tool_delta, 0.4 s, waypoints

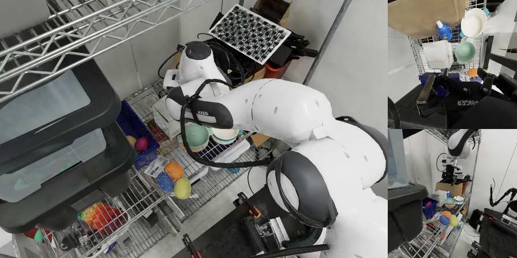R -18 843 604, -10 99 14, 56 17 -81, 88. Camera 1098, 1 85 53, 100 -1 0

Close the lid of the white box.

R501497501500500500501
